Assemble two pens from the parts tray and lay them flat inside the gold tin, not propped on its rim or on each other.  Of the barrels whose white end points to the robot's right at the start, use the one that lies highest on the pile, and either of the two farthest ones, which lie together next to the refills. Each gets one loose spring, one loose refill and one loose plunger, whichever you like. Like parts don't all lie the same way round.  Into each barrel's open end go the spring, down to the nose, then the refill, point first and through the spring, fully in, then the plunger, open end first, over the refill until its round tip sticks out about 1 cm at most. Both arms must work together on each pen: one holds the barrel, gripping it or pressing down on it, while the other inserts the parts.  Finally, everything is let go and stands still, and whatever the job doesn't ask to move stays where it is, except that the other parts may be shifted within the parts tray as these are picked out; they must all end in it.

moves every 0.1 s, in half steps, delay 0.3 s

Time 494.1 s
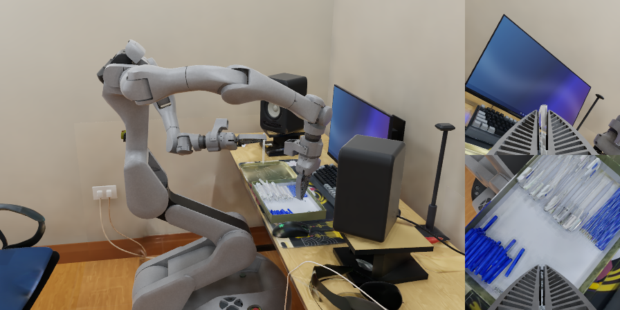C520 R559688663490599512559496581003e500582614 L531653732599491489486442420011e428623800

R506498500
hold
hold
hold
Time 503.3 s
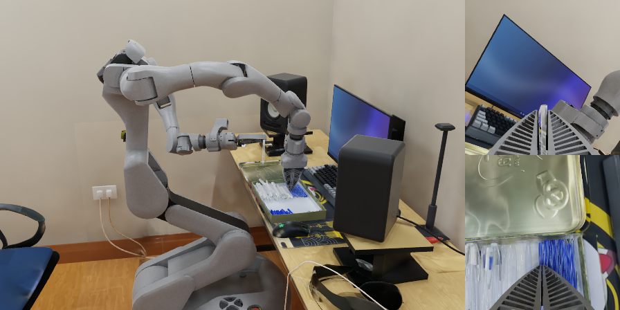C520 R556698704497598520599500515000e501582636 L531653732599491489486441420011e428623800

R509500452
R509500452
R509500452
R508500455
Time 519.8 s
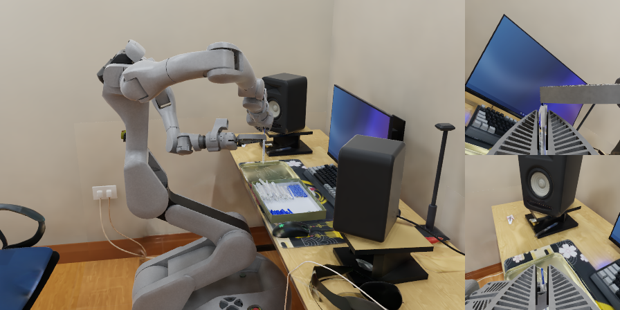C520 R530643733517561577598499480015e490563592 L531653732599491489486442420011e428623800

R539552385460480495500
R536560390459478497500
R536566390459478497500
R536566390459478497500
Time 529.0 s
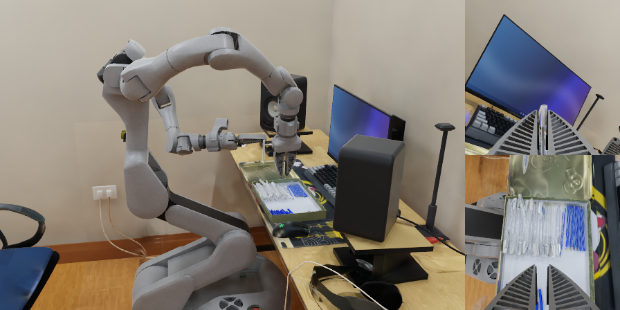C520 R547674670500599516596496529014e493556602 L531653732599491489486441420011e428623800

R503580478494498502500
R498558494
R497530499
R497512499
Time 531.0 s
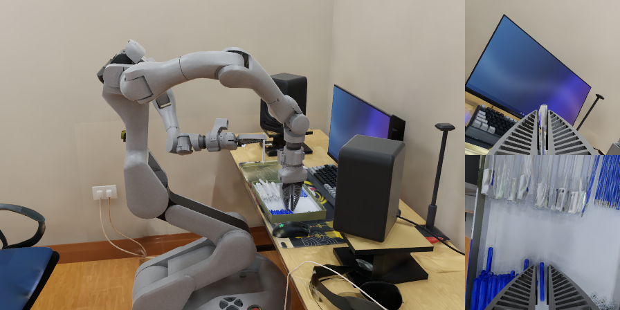C520 R550699659499600502594501535014e499568610 L531653732599491489486441420011e428623800

R500504500
R500504500500498500491
R500506500500498500491
R496504499
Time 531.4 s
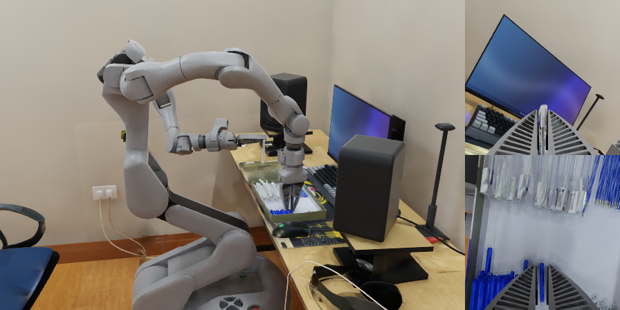C520 R550699659498600502593501535014e499568610 L531653732599491489486441420011e428623800

R496502499
R496502499
R496502499
R496502499
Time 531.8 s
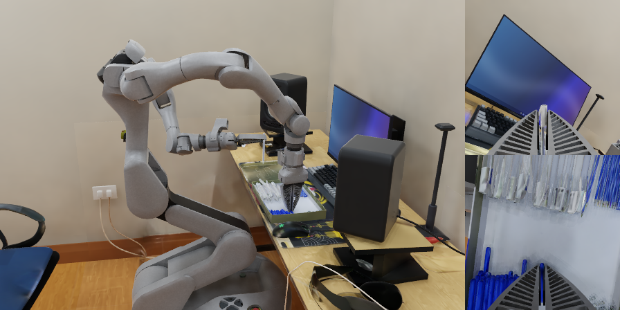C520 R551699659499600502593500536004e498568610 L531653732599491489486441420011e428623800

R496502499
R496502499
R496502499
R496502499
R496502499
R496502499
R496502499
R496502499
R496488499
R496474499
R496440508503504501500
R497416516504506501500
R490400556522520503500
R480394596537532508500
R480396602541538509500
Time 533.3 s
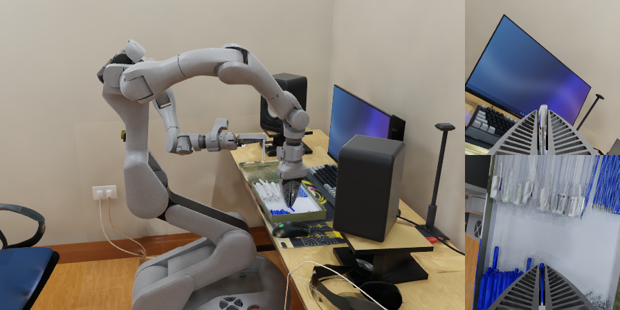C520 R549691660498600502593501536004e497563608 L531653732599491489486441420011e428623800

R480400602541538509500
R478400601539536510500
R478398601539536510500
R476400601539536510500
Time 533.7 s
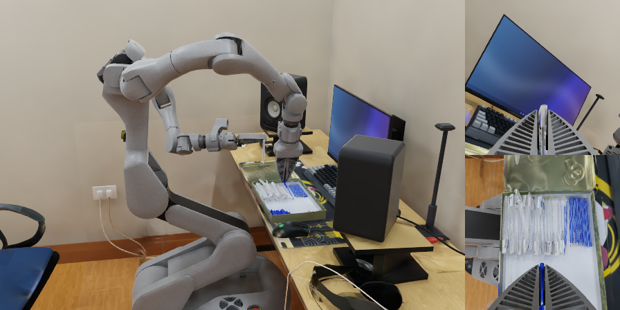C520 R544671680496595530599500513004e493557601 L531653732599491489486441420011e428623800

R475400600539536510500
R473400600539534510500
R473400600539534510500
R473400600542534511500
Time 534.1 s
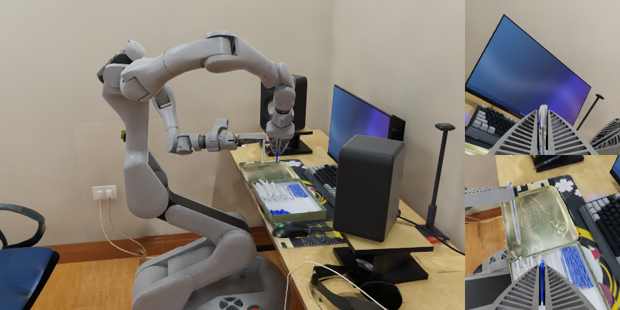C520 R540651701501583556599507488004e488556593 L531653732599491489486441420011e428623800

R472400603542534511500
R479434598535528509500
R484468594528522507500
R494514580515510506500
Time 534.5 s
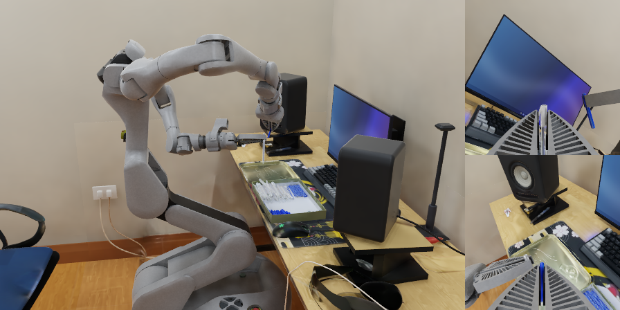C520 R536632721513564576592520467004e486559587 L531653732599491489486441420011e428623800

R498546566
R500546538
R496532514
R499512503
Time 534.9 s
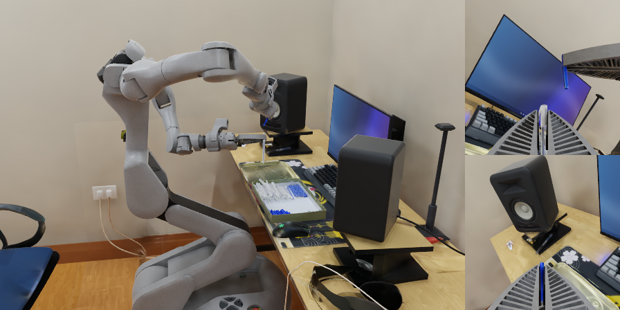C520 R535633736519555581588527461004e489564590 L531653732599491489486441420011e428623800

R500504500
hold
hold
hold
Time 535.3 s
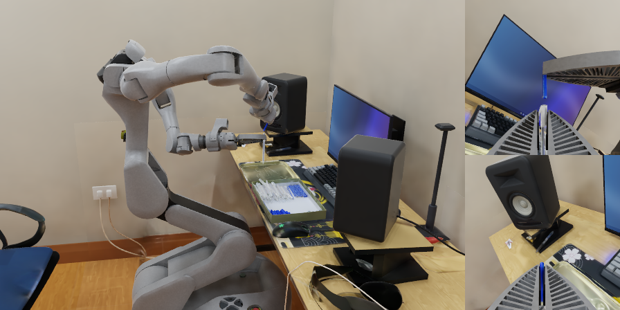C520 R535637738518555581588527462004e491567593 L531653732599491489486441420011e428623800

R497504499
R495510498
R494510496
R500506494
R502504495
R501504496
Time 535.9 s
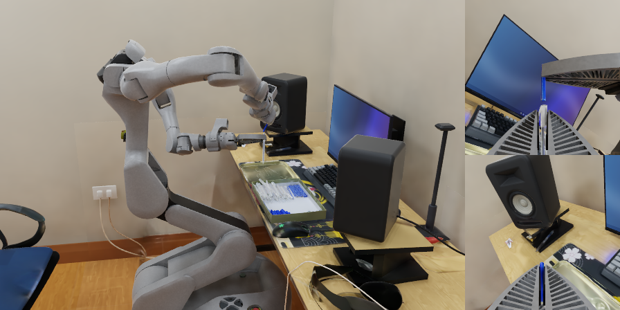C520 R534638738518555581588527462004e491567593 L531653732599491489486441420011e428623800

R501504496
R503502497
R503502497
R502504495
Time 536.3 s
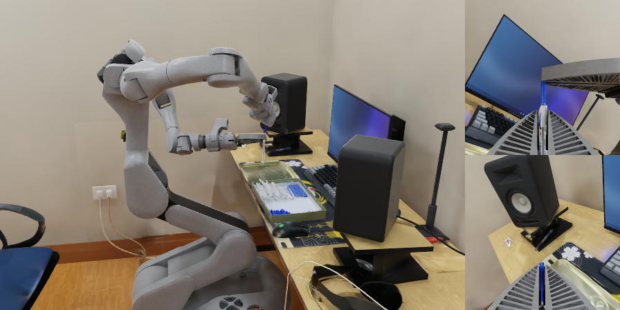C520 R535639737519555581588527462004e491568592 L531653732599491489486441420011e428623800

R493502498495488485500
R487502500491478469500
R482500504489474463500
R482500502492474465500
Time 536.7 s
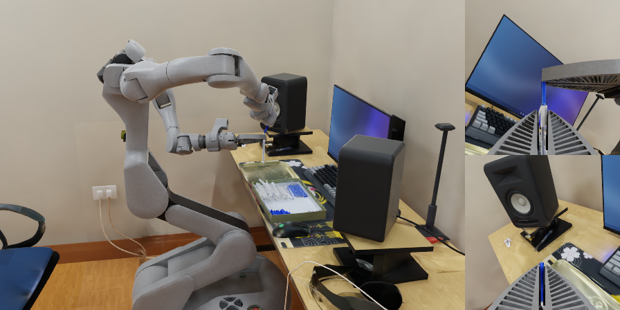C520 R535640737518555581591523464004e491567592 L531653732599491489486441420011e428623800

R485500501494478470500
R487502500495484479500
R494498500496492489500
R497496499
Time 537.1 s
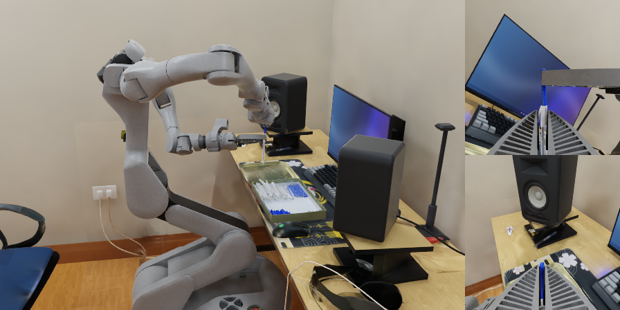C520 R531641737518556581598497481004e491565592 L531653732599491489486441420011e428623800

R498498501
hold
hold
R497508492
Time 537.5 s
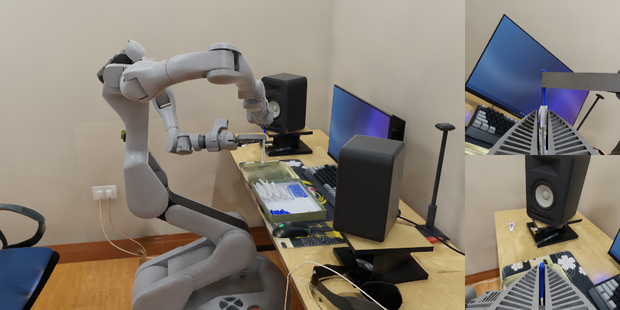C520 R531640737518556581598492484004e491565592 L531653732599491489486442420011e428623800

R497518486
R497520486
R498518488
R497512492501500502512
R498506494501500502512
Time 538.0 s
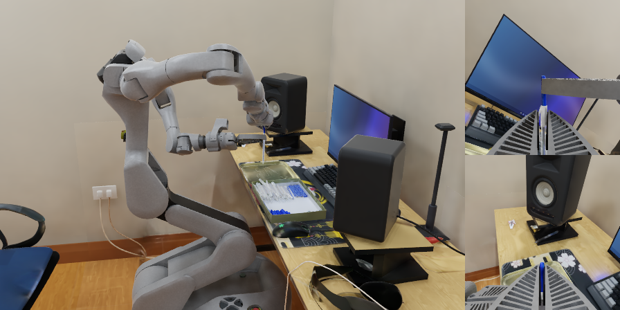C520 R530643735518556581598491484004e490565592 L531653732599491489486442420011e428623800

R499504496500500500508
hold
hold
hold
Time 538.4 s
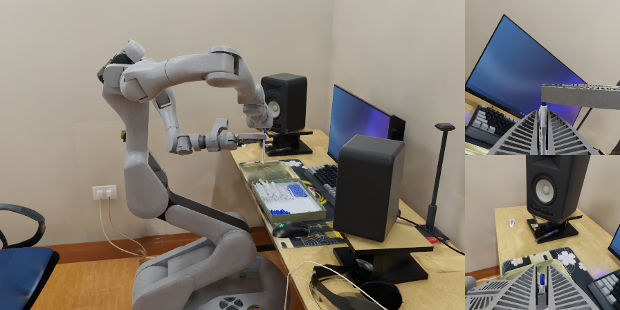C520 R530644734518556581598492485014e490566591 L531653732599491489486442420011e428623800

R495482480
R491462463
R494458464
R498466471
